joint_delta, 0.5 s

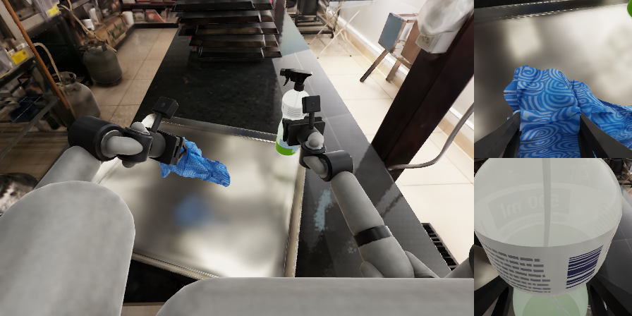R joints 2 11 -12 -109 9 22 3, 658 -114 177, 97 18 -18, 19 -98 0, 63. L joints 6 50 11 -138 52 65 -3, 519 220 190, 65 -31 -69, -43 -90 1, 48. Torso joints 670. Base. Camera 65 60 609, 70 0 -71, 1 -100 0

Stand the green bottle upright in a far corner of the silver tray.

R511462496500457509485459 L500500500500500500500463 B500500500
